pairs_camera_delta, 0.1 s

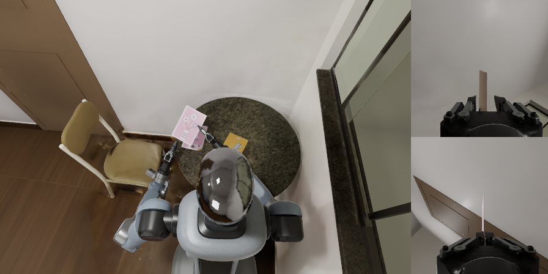R -36 -57 1280, -70 -70 11, 16 0 99, 2. L -162 31 1304, 41 -90 -14, -19 7 -98, 33. Camera 1252, -1 -54 -84

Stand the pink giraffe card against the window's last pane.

R: position x=+0 y=+0 z=+0 rotation rx=+0.1 ry=+0.0 rz=+0.0 grip=-2 | L: position x=-4 y=+5 z=+2 rotation rx=-0.1 ry=-0.3 rz=+0.0 grip=+1
